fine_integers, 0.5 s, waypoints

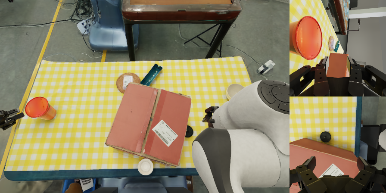R 327 -253 321, 0 0 -100, -100 2 0, 85. L 444 549 206, 56 -79 -25, 13 -21 97, 38. Camera 228 -34 876, 40 0 -91, -1 -100 -1
32657,-25264,32113,21895,-22448,1,8492,44431,54851,20586,17637,5524,4488,3807

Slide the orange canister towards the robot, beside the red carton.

32653,-25266,32111,21894,-22448,0,8491,42595,62176,19295,15416,5452,5506,3807
